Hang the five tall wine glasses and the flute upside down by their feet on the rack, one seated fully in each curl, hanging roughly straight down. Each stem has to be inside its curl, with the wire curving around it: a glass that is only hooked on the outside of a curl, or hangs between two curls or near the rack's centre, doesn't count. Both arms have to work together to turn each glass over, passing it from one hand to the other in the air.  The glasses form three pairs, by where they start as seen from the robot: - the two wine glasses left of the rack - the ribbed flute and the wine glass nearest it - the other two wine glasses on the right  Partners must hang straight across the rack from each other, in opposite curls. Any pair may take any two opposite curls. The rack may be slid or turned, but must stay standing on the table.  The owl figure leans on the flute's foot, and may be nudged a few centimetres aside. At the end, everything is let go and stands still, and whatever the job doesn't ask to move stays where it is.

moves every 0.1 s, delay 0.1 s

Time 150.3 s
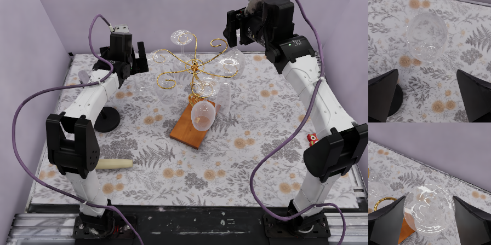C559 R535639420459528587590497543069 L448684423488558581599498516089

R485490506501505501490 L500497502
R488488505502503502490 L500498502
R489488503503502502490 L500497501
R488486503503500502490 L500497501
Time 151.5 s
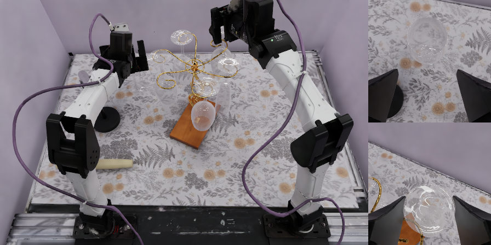C559 R526640423459529587590497543069 L447683424487557581599499517089

R495486499503500502490
R495488499503500501490
R495489499503500501490
R497492499
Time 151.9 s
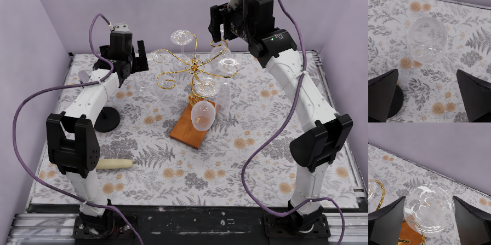C559 R525637423458526587590498544069 L447683424487557581599499517089

R499497501
R501499502
R502499502
hold
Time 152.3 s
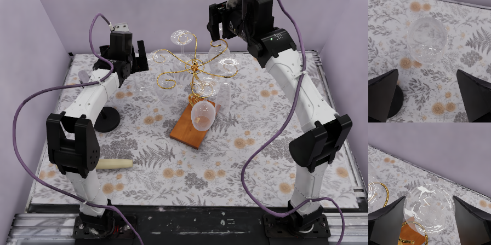C559 R524636423458526587590497544069 L447683424487557581599499517089

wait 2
R495503500500499501490
R490506499499498501490
R486505496499497501490
R482505493499496500490
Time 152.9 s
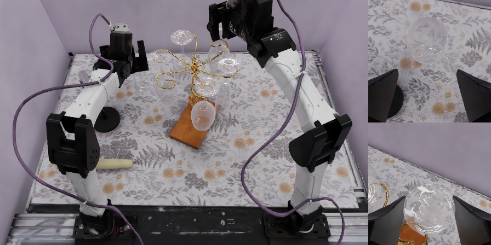C559 R523637423458526587590498544069 L447683424487557581599499517089

R480499489500495500490
R480493486502495501490
R482492486502495501490
R483491485502496502490
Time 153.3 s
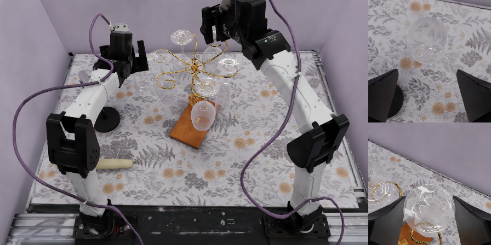C559 R518637421455526585588498547069 L447683424487557581599499517089

R486491484503496502490
R488490482503496503490
R492490480504496503490
R495487477504496503490
